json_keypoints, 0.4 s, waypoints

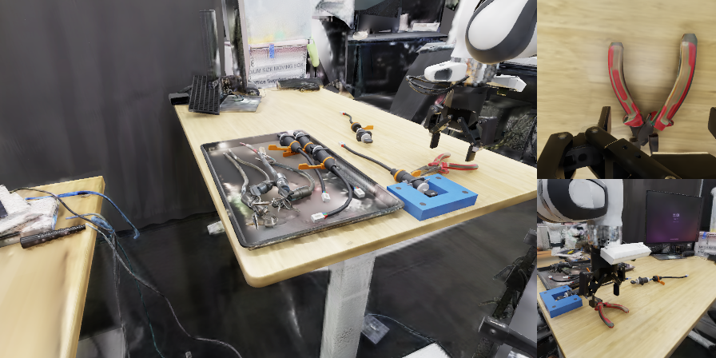R 410 -221 42, -2 1 -100, -96 27 2, 89. Camera 206 534 346, 66 -58 -48, -67 -74 -3
{"arm": {"points": [412.1, -221.4, 162.1, 462.5, -235.2, 41.2, 357.7, -206.0, 43.2]}}

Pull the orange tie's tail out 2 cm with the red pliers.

{"arm": {"points": [417.2, -222.0, 140.2, 469.7, -235.9, 20.1, 364.7, -207.3, 20.2]}}
